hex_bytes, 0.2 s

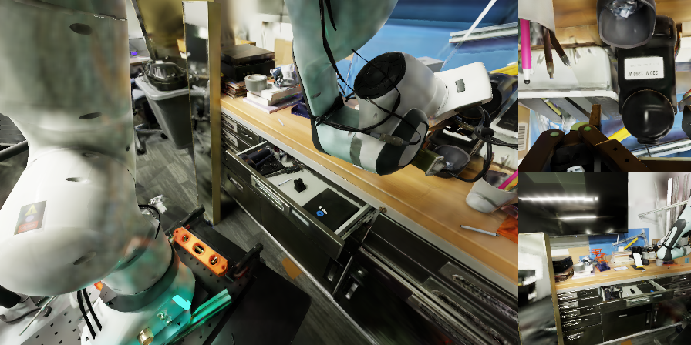R 438 247 448, 80 46 38, -43 0 90, 67. Camera 429, -2 65 76, 100 3 0

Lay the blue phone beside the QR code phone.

92DA528116FD8847A6001
